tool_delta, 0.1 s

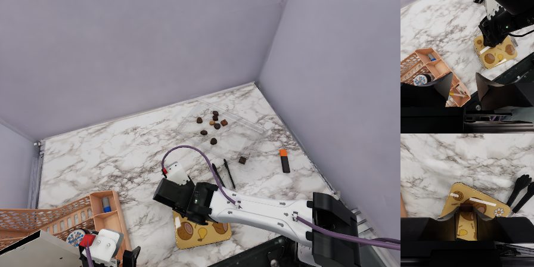R -49 672 137, -27 89 38, 81 -1 58, 32. L -194 548 4, 20 57 80, 97 0 -24, 64. Camera 756, 0 85 52, 100 1 0

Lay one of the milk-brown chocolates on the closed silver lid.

R500500500500500500468 L500500500500500500502
